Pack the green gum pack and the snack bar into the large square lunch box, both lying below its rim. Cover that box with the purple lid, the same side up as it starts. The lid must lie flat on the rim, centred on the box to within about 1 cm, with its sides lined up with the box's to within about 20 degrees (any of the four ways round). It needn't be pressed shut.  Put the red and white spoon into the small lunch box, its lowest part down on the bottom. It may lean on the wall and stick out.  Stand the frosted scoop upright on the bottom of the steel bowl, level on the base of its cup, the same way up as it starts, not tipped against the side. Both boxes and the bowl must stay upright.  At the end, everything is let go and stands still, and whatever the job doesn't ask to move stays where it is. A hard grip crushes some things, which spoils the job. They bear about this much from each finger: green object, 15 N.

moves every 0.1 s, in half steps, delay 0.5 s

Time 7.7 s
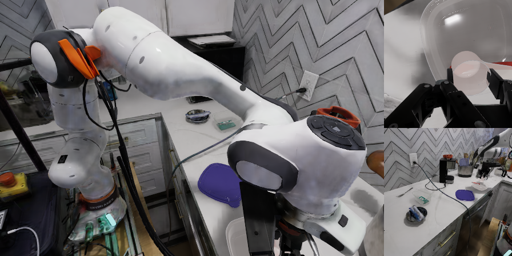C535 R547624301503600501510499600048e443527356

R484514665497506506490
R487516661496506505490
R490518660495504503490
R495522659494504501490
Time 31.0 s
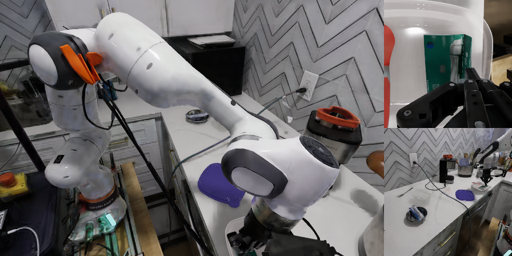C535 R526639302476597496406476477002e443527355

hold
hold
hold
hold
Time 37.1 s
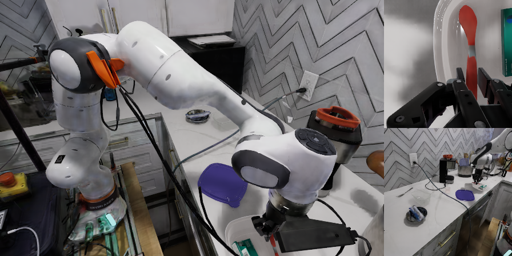C535 R551643313500600500400500491019e449530357

hold
hold
hold
hold
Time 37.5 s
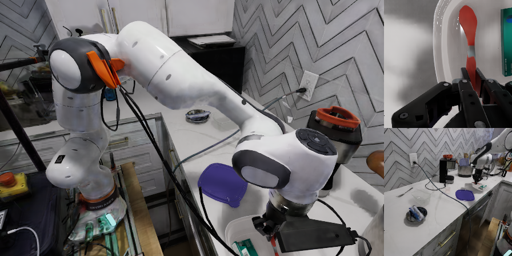C535 R551643313500600500400500491013e449530357

R497476504
R498454505
R498404513
R497360520
R493346558500510500490
R491352598502520499490
R489384637502530499490
R490414660502534499490
R489434667500538500490
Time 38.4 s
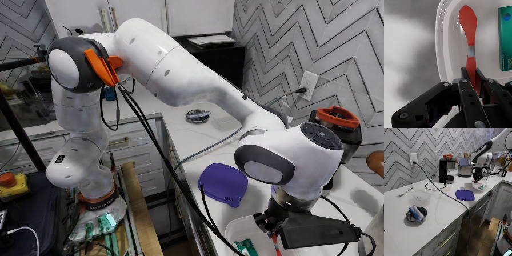C535 R551637314499600501400499492013e448529357

R487444666500540500490
R484446661502540499490
R482446657502540499490
R482444657502542499490
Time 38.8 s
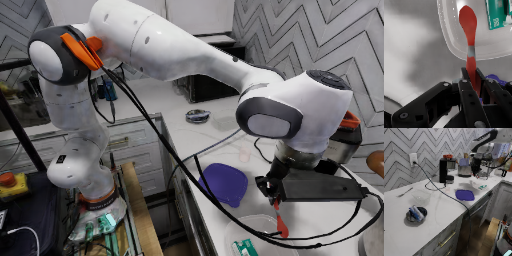C535 R552616328500600503400500503013e439525359

R483442659503542496490
R487444661503542496490
R489446662503542496490
R492454663503542496490
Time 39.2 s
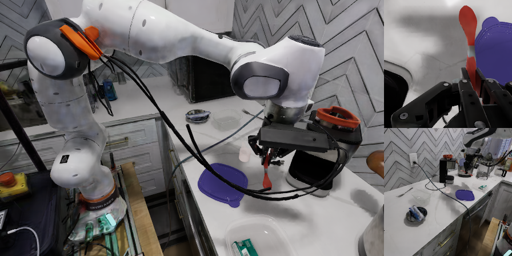C535 R552607355500600505403499523013e434523363

R495460664503544496490
R497472665503544496490
R503482666503544496490
R510502667502544495490
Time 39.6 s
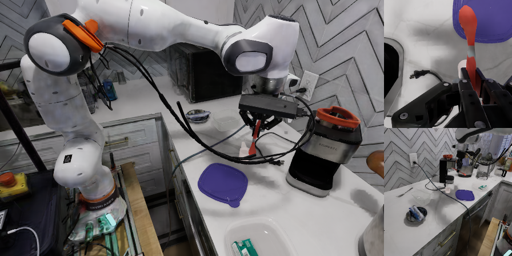C535 R551600381503600507410499543013e430522366

R517518668501544493490
R524544664500542491490
R527564660500542491490
R528584655500540491490
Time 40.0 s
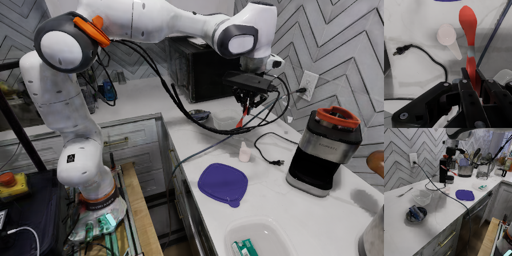C535 R548593411505599509423498564013e430523370

R528596650502538490490
R527606640502534490490
R525612632502530490490
R524620596500522491490
